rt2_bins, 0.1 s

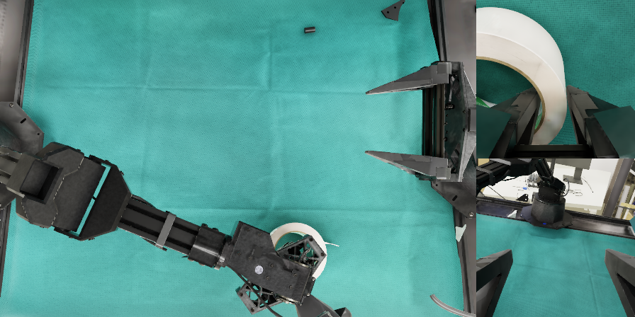R 0 -176 295, 0 100 0, 98 0 19, 73. L -202 -72 35, 0 1 -100, -61 79 0, 18. Camera -156 11 814, 20 -2 -98, 2 -100 2

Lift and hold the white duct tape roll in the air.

0 128 128 128 128 128 128 0 131 130 135 123 130 129 255
